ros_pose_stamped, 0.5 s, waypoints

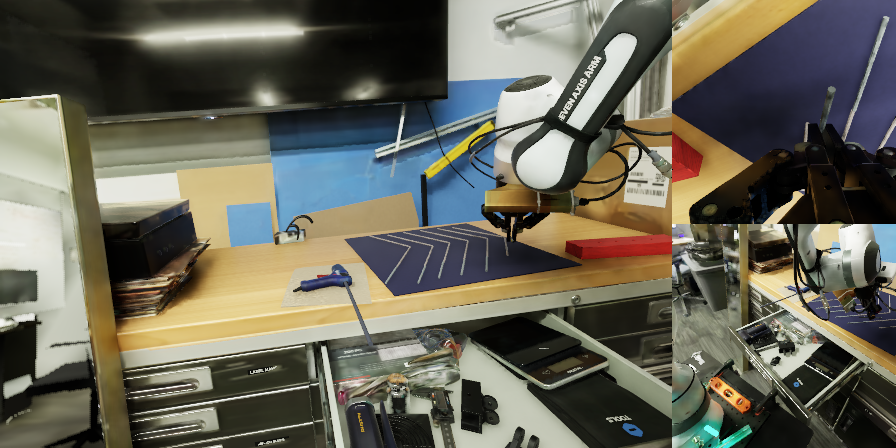R 621 -243 74, 33 -31 -89, 68 73 0, 3. Camera 73 357 298, 92 -31 -23, -33 -94 -7
pose: {position: {x: 0.6209, y: -0.2429, z: 0.0741}, orientation: {x: 0.357, y: 0.904, z: -0.088, w: 0.218}}
gripper: {position: 0.0034}

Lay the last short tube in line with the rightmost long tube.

pose: {position: {x: 0.6227, y: -0.2432, z: 0.0328}, orientation: {x: 0.361, y: 0.901, z: -0.091, w: 0.224}}
gripper: {position: 0.0000}
